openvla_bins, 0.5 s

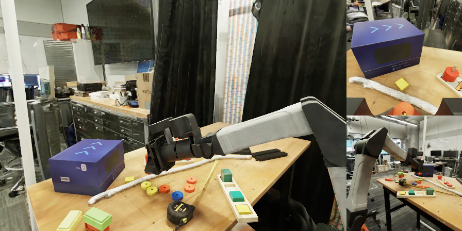R -75 178 631, -78 25 57, 53 -21 82, 32. Camera 393, -2 -97 -23

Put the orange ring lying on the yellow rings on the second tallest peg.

148 116 179 130 151 134 67
